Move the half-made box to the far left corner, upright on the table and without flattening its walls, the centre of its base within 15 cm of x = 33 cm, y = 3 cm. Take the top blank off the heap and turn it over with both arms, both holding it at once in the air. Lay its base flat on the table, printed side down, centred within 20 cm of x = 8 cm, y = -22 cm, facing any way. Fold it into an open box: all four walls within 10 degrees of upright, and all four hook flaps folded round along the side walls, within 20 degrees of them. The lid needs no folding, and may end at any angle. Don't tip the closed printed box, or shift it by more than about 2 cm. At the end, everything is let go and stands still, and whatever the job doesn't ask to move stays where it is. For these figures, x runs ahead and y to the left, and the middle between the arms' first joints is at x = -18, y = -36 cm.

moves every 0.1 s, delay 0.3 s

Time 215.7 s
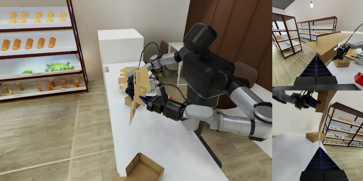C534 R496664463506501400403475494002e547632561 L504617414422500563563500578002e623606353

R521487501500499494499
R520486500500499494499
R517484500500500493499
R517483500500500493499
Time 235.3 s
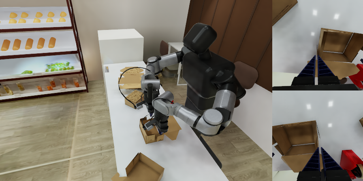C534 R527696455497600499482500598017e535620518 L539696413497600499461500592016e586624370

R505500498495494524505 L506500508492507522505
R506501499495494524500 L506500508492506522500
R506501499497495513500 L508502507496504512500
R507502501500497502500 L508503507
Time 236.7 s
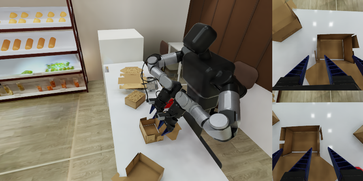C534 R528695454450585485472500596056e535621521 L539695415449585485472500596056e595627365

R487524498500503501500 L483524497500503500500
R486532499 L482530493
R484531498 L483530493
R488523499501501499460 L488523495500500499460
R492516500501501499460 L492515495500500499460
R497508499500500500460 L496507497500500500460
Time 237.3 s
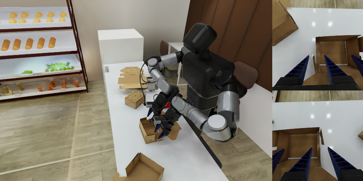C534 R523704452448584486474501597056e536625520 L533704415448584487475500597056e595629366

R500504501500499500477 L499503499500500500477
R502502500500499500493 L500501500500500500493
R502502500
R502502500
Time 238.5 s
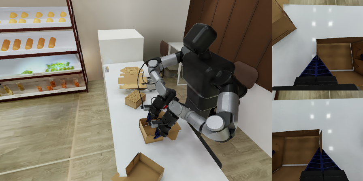C534 R519709452448584486474500597002e537627520 L530709413449585486474500597002e595631367

R502502501
R502502501
R502502501
R502502501
R502502501
R502502501
R502502501500500499523 L500501500500500500523
R502502501500500499523 L500501500500500500523
R501501500500500499516 L500500500500500500516
hold
R498499500
R498499500
hold
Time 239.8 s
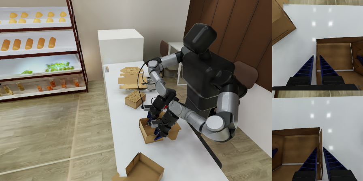C534 R520710452449585486474500597024e537627520 L530709413449585486474500597023e595631367

R504492501 L504492501
R509484502 L509485502
R516472503 L515472504
R522464504 L520464506
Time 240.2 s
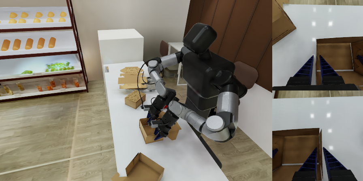C534 R520709452449585486474500597024e537626521 L531709413449585487474500597023e595631367

R514457508500500501507 L515456499500501501507
R505455513500500501507 L510454490500501501507
R488458519499500501514 L498456476500500501514
R479463522499499500511 L491462468500500501511
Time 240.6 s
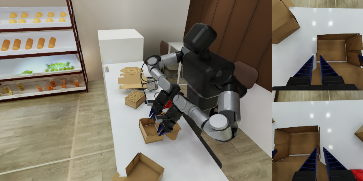C534 R526698455449585487475500597025e535622522 L538698414450585486474500597025e596625364

R484479514499500500506 L490477478499500502506e515482490
R496493502 L495492493e505499498
hold
hold
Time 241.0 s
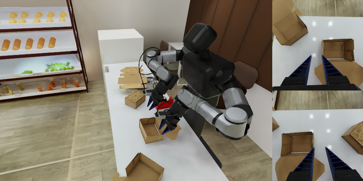C534 R522682463449585487475500597040e532613530 L538682405449585487475500597040e601612358

hold
hold
hold
hold
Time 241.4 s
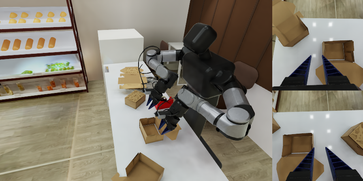C534 R521681463449585486475500597040e532612531 L537682405449585487475500597040e603612358

hold
hold
hold
hold
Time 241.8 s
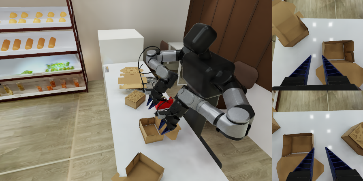C534 R521682463449585486475500597040e532612531 L537681405449585486475500597040e603612358

hold
hold
hold
hold
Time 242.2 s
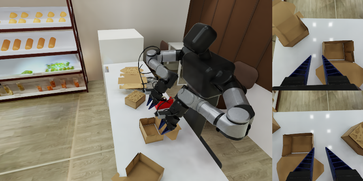C534 R521682463449585486475500597040e532612531 L537681405449585486475500597040e603612358

done
